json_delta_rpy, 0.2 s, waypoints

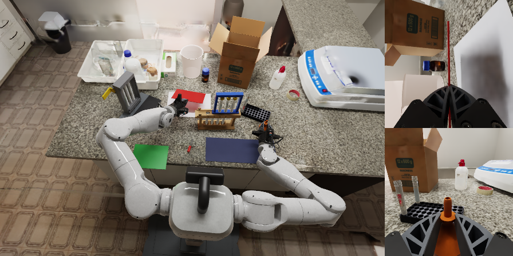R 526 -355 93, 98 -13 -12, -13 -99 0, 17. L 658 118 101, 82 -44 -37, -39 5 -92, 3. Camera -166 30 1079, 54 3 -84, 8 -100 1

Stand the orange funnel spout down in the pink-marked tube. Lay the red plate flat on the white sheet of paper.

{"right": {"position": {"x": 0.2, "y": 0.1, "z": 0.2}, "grip": 0.00}, "left": {"position": {"x": 1.4, "y": -2.4, "z": -7.4}, "rotation": {"roll": -0.3, "pitch": 0.1, "yaw": 0.0}, "grip": 0.00}}
